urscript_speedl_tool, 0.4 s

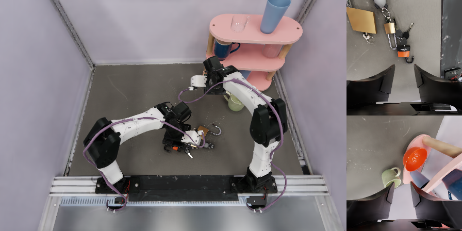R 202 791 605, 3 87 48, 3 -48 87, 49. L -24 866 351, 29 95 -13, -35 -2 -94, 57. Camera 949, -3 87 49, 100 4 0

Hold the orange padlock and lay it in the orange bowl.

speedl(in_tool([0.001, 0.018, 0.055, 0.00, 0.01, 0.01]), a=5) # right
rq_move(122) # right
speedl(in_tool([-0.017, -0.001, 0.057, 0.10, 0.10, 0.04]), a=5) # left
rq_move(95) # left
